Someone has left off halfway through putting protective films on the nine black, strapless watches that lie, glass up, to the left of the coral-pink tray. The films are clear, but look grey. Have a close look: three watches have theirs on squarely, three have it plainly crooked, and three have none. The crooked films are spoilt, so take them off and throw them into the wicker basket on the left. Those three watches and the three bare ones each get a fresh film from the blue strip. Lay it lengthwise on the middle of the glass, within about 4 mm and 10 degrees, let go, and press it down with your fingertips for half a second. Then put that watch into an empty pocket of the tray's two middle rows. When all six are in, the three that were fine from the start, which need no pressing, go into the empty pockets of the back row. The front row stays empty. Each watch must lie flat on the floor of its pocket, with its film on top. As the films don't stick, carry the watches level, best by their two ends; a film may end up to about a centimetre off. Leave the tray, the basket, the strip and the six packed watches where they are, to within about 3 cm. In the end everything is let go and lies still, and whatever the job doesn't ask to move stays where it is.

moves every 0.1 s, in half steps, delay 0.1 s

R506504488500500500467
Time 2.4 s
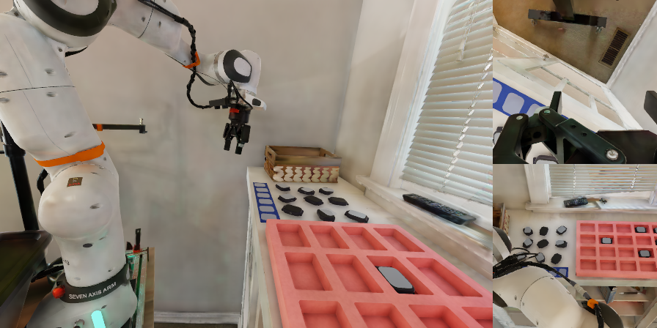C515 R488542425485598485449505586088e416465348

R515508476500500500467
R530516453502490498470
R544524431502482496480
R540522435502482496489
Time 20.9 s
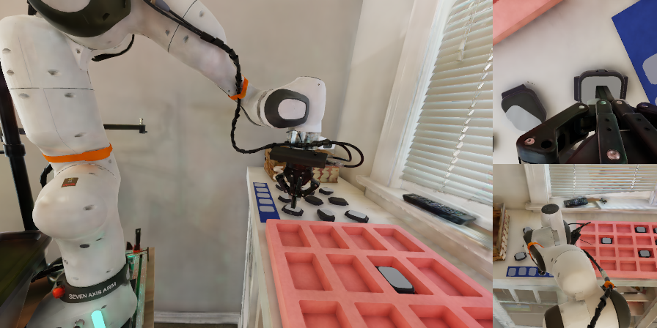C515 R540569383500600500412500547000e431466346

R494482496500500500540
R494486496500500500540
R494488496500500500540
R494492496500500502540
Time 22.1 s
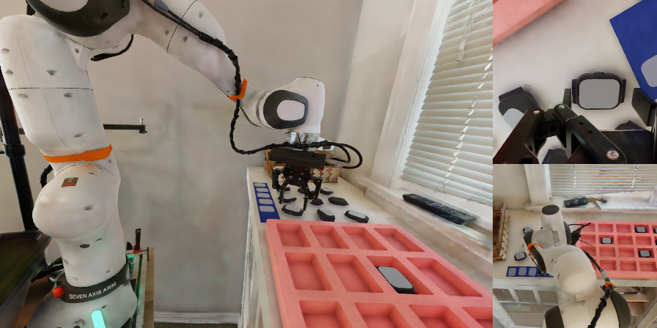C515 R539570382500600500412500547067e430466346

R502510498
R502508498
R502506498
R502504498
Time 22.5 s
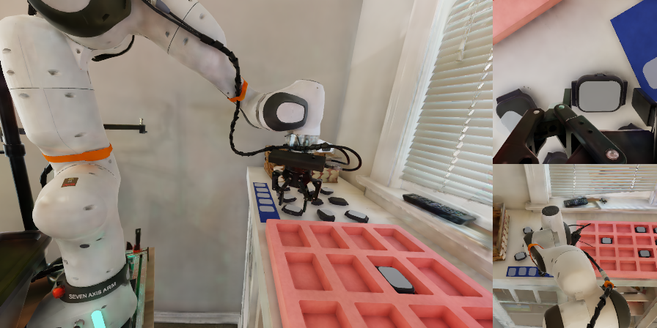C515 R539571382500600500412500547067e431466346

R502504498
R502504498
R502504498
hold
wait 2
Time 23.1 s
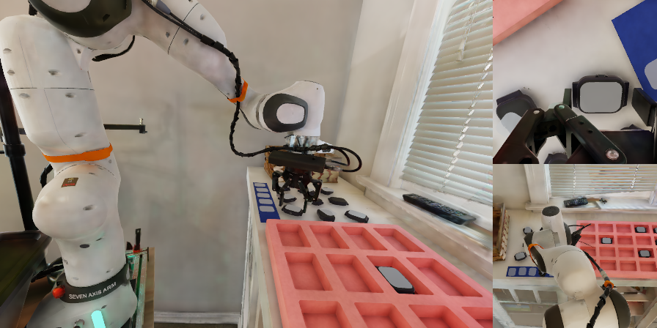C515 R539571382500600500412500547067e431466346

hold
R500502500
R502504500
R500504500
hold
R500500500500498500488
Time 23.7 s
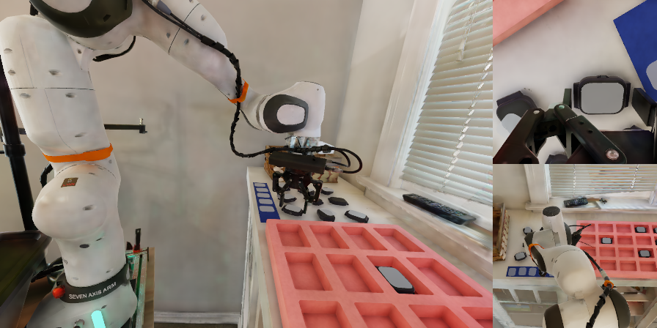C515 R539572382500600500412500547067e431466346

R500498500500498500488
R500502500500500500491
R500504500
R498506500
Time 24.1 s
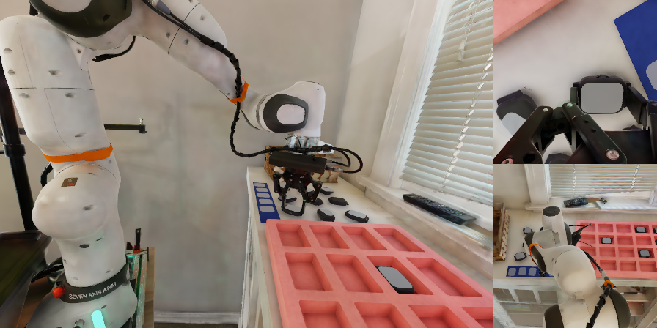C515 R540572382500600500411500546055e431466346

R500504500
R500504500500500500460
R500504500500500500460
R500506498498500500460
R498508500498500500460
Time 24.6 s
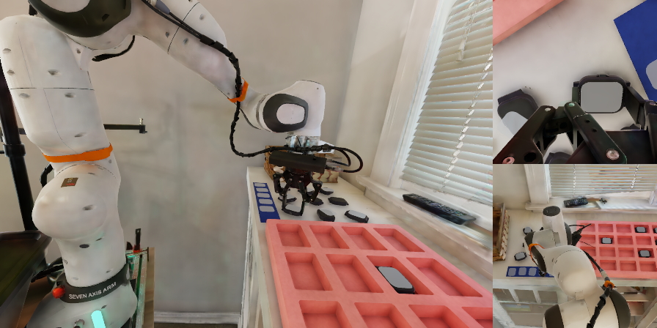C515 R540571382500600500411500546052e431466346

R498508500498500500460
R498508500
R498508500
R498508500
R498508500
R498508500
R498508500
R498508500
R498508500
R498508500
R498508500
R498508500
R498508500
R498494500
R498480500
R498452498
R498426498
R501408480498510502490
R501400464498522502490
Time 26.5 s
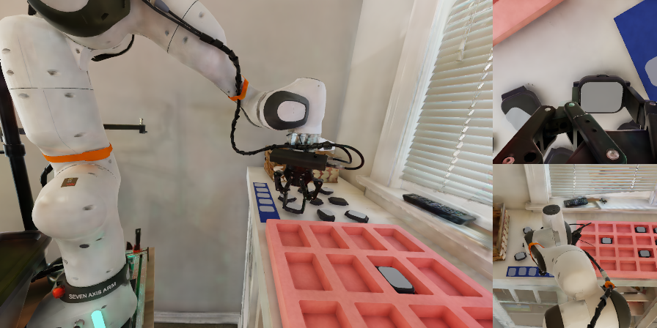C515 R540567382501600501412500547052e430466345

R506418440498536502490
R508438422498546502490
R511458412498552502490
R511470408496554504490
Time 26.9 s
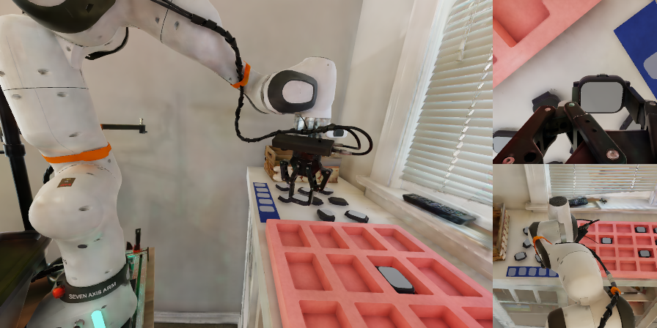C515 R543559373501600502422500563052e428466343

R509476410496554504490
R511476412496554504490
R511476412496554504490
R513478410494554504490
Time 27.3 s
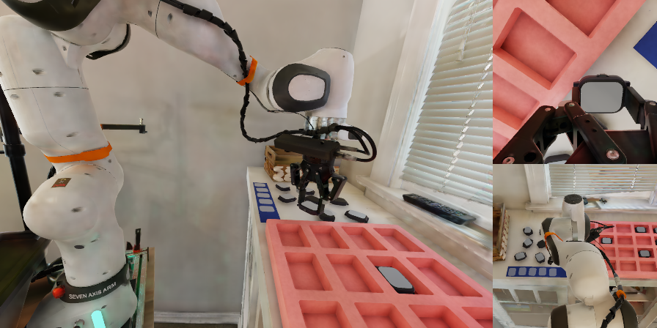C515 R545559359501600503441498581052e428466342

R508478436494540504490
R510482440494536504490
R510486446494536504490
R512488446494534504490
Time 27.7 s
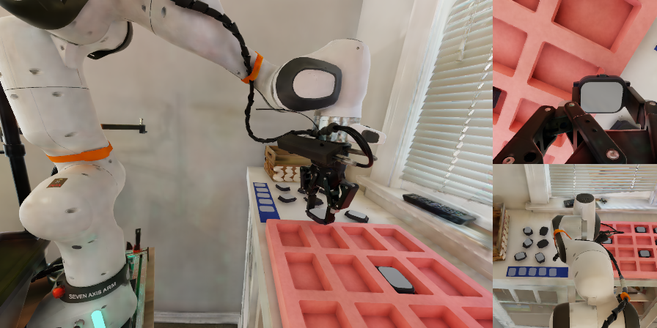C515 R547559350501600503458498591052e428466341

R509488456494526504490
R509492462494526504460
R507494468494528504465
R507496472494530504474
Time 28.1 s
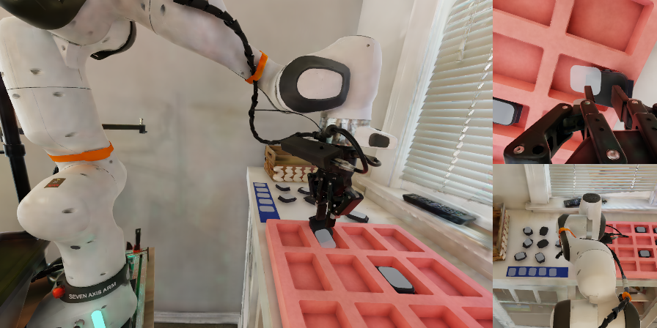C515 R548559345501600503468497595021e429466341

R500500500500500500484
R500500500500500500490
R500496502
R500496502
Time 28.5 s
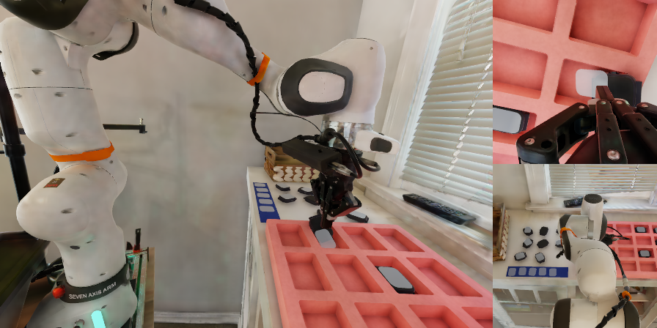C515 R548561344500600503473497596000e430466341

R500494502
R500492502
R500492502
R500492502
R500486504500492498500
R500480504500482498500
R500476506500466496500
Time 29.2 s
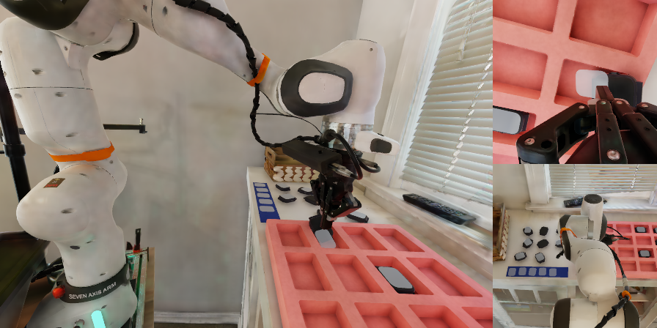C515 R548561344500600503470497595000e430466341

R498472508502454496500
R498470508502448496500
R496468510502446496500
R496474510502444496540
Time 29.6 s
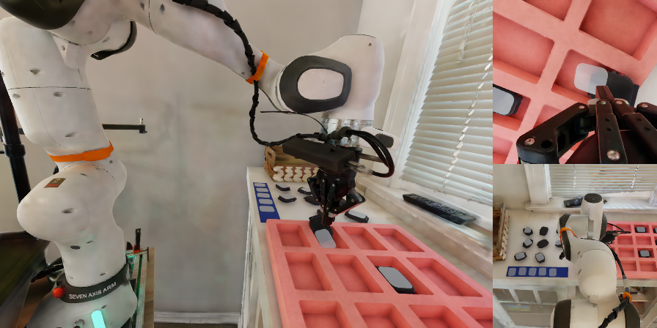C515 R548559345502600503448498586000e429466340

R494480510502444496540
R494484510504444498540
R494488510504444498540
R494490510504442498540
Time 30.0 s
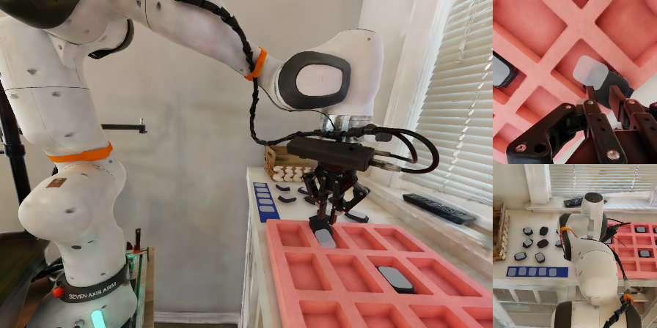C515 R548557345503600504429499570025e428466340

R494488510504442498532
R492488512504442498523
R492488512504444498515
R492488512506444498506
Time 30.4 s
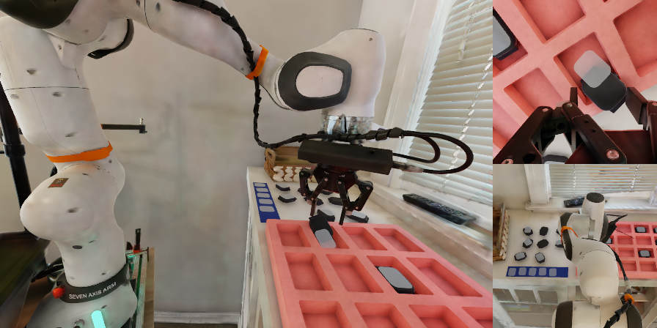C515 R548557347503600507410500544062e428466340

R492488512506444500500
R492488510506442500500
R490488510504442500500
R492488512504442502500
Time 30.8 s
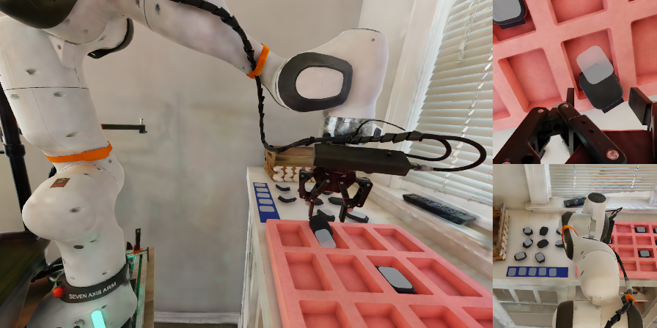C515 R548558347503600510401501517062e428466339

R494486512506442502500
R496486512506444504500
R498488510506444504500
R500492508504450504500
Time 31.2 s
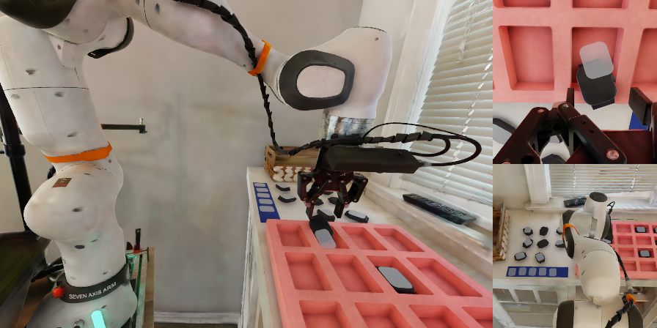C515 R547557349500599512401501489062e429466339

R500494508504456504500
R502494508502470504500
R502492506502482504500
R500492506500490504500
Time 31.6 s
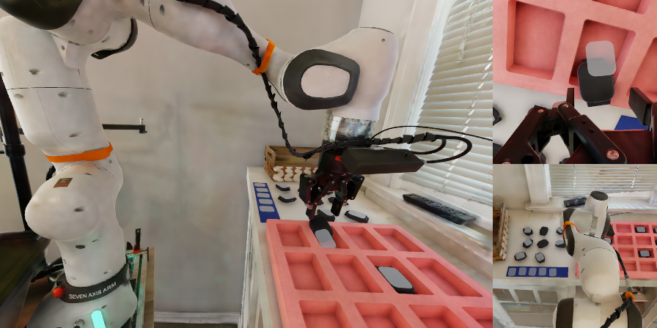C515 R547557349498599513404502472062e430466339

R500490504500494504500
R500490504500496504500
R500490504
R500492502
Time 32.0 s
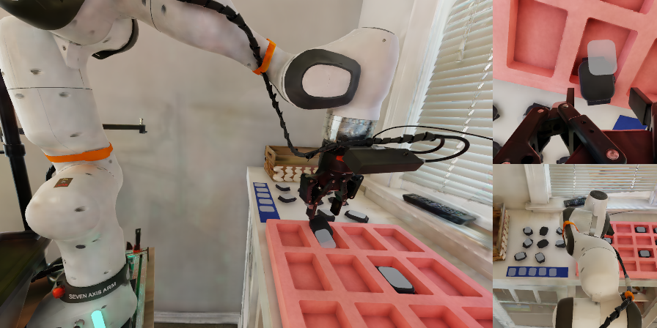C515 R547557349497599513405501470062e430466339

R500496502
hold
hold
hold
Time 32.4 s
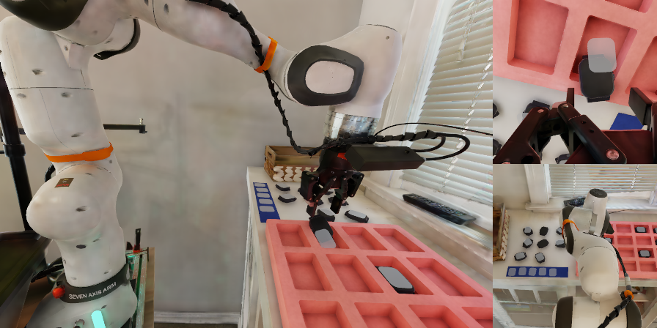C515 R547556350496599513405500470062e431466340

hold
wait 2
R504508500502496500500
R506516502502490500500
R506524502502492500500
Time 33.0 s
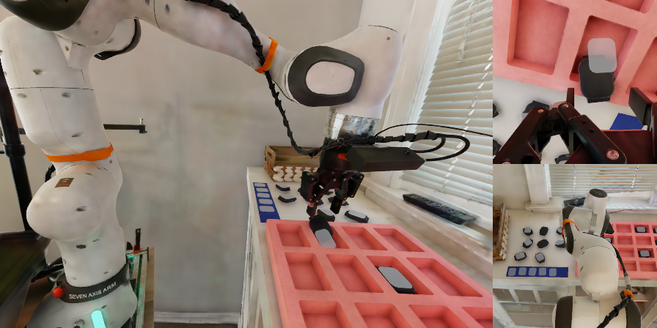C515 R547557350496599513405500468062e432466340

R506528504
R506528504
R506526504
R506520502
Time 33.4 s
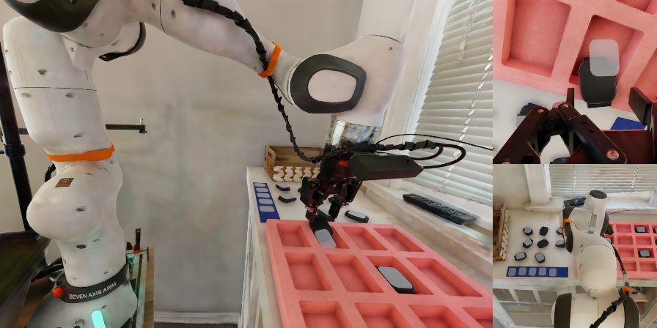C515 R547560350494599513406499466062e433467341

R506520502
R504522504
R502522504
R500522504
